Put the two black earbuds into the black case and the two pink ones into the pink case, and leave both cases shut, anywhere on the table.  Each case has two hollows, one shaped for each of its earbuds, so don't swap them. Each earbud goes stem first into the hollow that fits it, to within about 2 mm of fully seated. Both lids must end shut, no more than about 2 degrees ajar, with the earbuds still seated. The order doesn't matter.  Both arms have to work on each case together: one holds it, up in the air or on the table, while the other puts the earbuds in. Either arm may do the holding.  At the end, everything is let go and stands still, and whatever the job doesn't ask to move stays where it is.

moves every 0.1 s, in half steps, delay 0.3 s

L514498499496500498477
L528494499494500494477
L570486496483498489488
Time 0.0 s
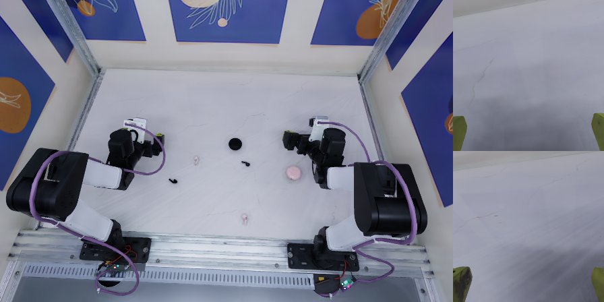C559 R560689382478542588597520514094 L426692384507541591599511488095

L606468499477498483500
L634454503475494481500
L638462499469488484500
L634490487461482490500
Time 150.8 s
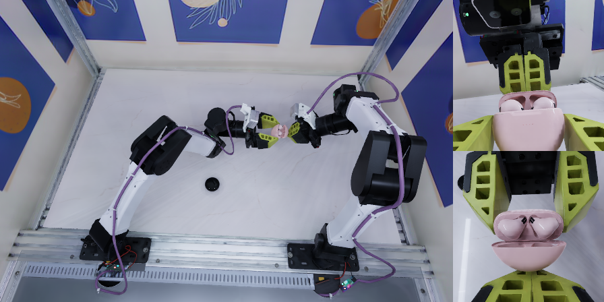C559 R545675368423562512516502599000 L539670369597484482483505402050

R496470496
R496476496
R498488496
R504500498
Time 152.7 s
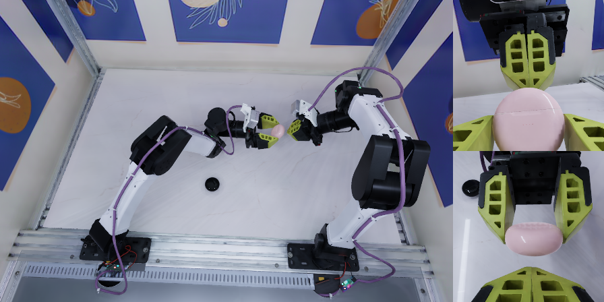C559 R545670367423562512516500599000 L539671369597485482483504402050

R523484481494492502500 L436528495491478528500
R509498482492492502500 L412528497490466537500
R501506486492492502500 L380536506488452549500
R500508492494494500500 L363546515489442557500
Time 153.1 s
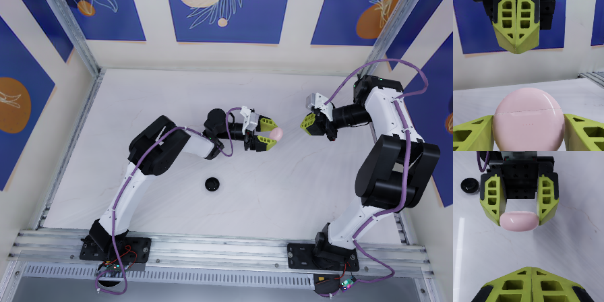C559 R554663367423562516518496598000 L537674367598490483483500401050

R502506496494496500500 L349570514485438567500
R502506498 L340592508482436575500
R502506498 L338604504478436577500
R502508498 L336610498476438579500
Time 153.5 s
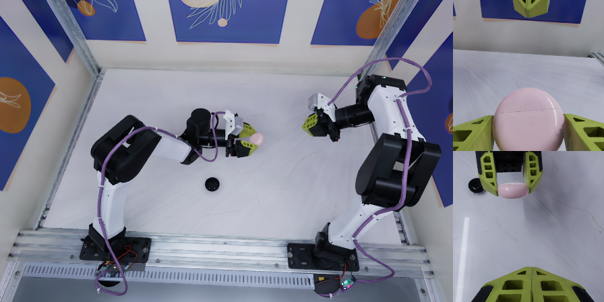C559 R554662366423562514516498599000 L520677365599512504505492400050

R502506498 L348604496478444573500
L355596493477450567500
L373588491481458557500
L387578488482464549500
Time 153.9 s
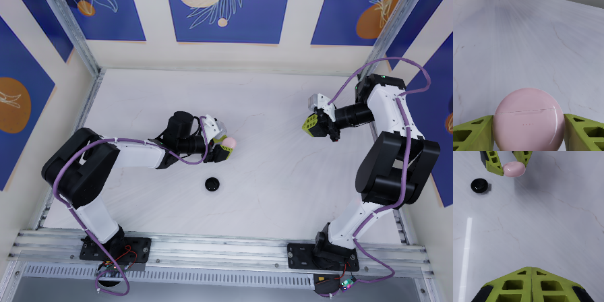C559 R554663365422562512515500599000 L498686366584545530538490408050

L413574486488472537500
L433570489491480528500
L456562492497488518500
L470556496499492510500
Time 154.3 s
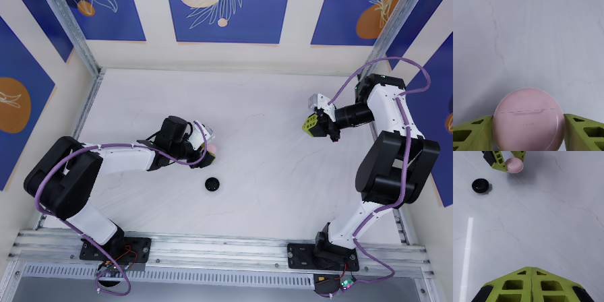C559 R554662365422562511514500599000 L484695366564566539556494417050

L478550497498494506500
L482540499
L486524503
L488516505
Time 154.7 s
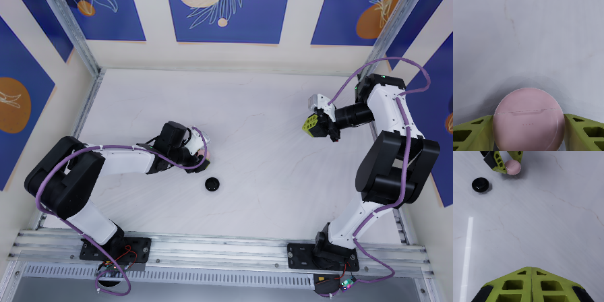C559 R554663365422562511514500599000 L477703364554574540562497421050

L488518503
L486518501
L488516501
L494510502
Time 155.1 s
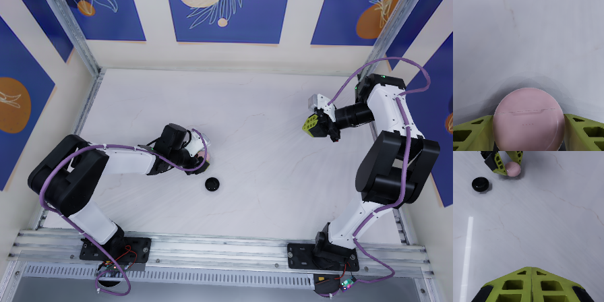C559 R555663365422562511514500599000 L477704364554574541562498422050

hold
hold
hold
hold
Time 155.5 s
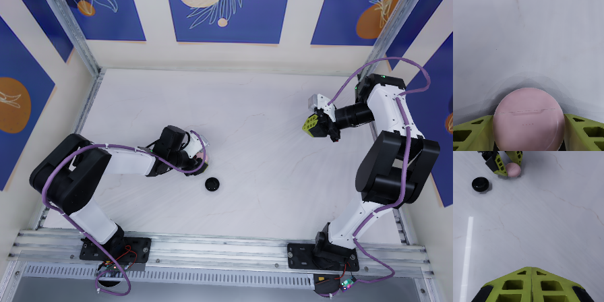C559 R555663365422562511514500599000 L475706364553574542563498423050

hold
R500500500502500500540 L500500498500502502523
R500500500502500500540 L500502498500502502523
R500500500500500500526 L500502498498502502514
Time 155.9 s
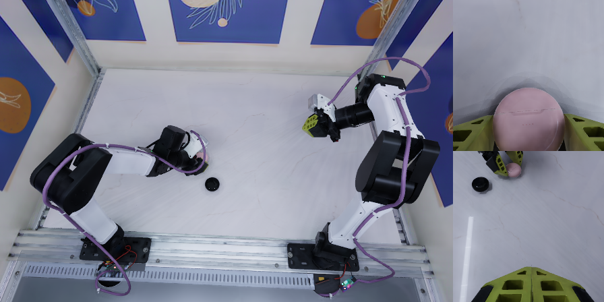C559 R555663365422562511514500599000 L475706364553574542564499423050

hold
hold
hold
hold
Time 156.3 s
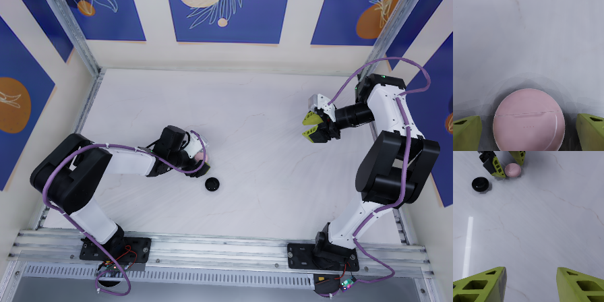C559 R555663365422562511514500599040 L475706364553574542563499422072

L500490498
L500478498
L496446496
L492414492
L481388485
L473376481506500496500
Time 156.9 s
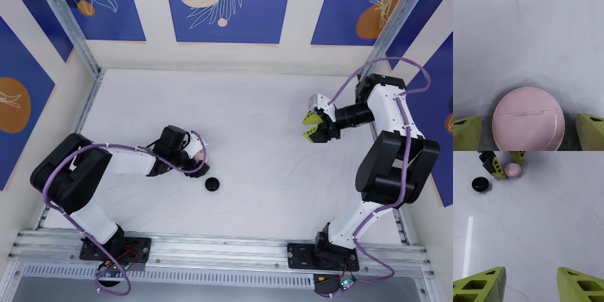C559 R555663365422562511514500599041 L475707364552575541563499422072

L471404475
L474436471
L489466477494504498500
L499476484
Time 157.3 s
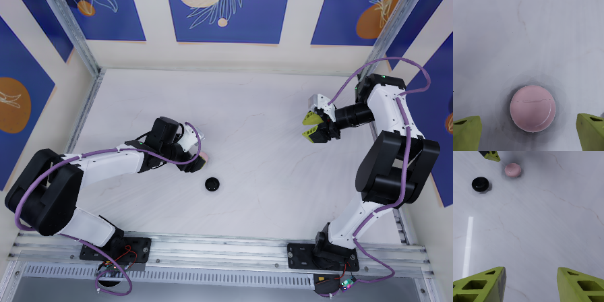C559 R555663365422562511514500599041 L472692363552574543564500423072

L506472494
L510466499504504494500
L512464503506502494500
L510468503506502494500
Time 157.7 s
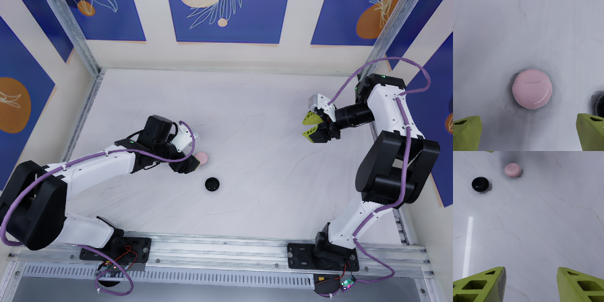C559 R555663365422562511514500599041 L468690359550577541564499423072

L508478502504502494500
L504492498
hold
hold
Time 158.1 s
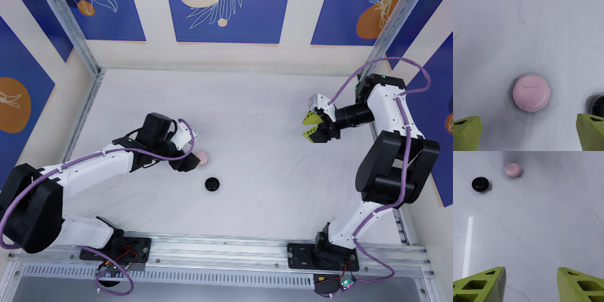C559 R555663365422562511514500599041 L469687360551575542564499423072

hold
hold
hold
hold
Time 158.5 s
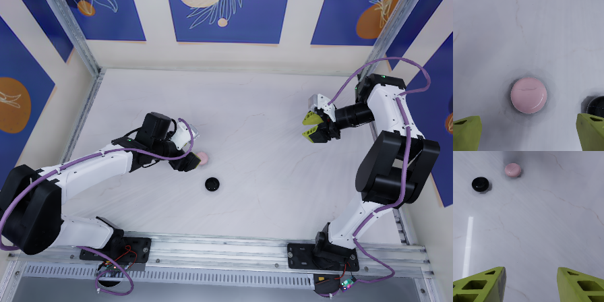C559 R555663365422562511514500599041 L470686360553574541563498422072

hold
hold
hold
hold
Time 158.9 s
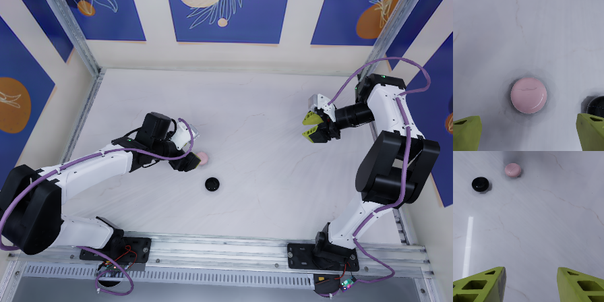C559 R555663365422562511514500599041 L470686360553574541563498422072

hold
hold
hold
hold
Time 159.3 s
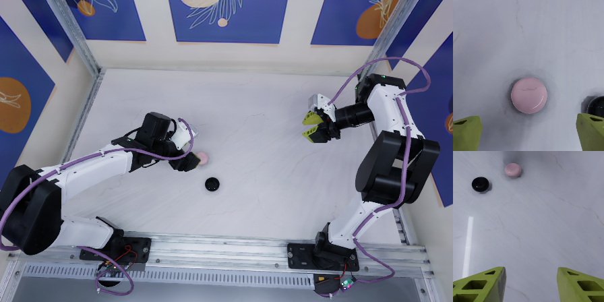C559 R555663365422562511514500599041 L470686360553574541563498422072

done
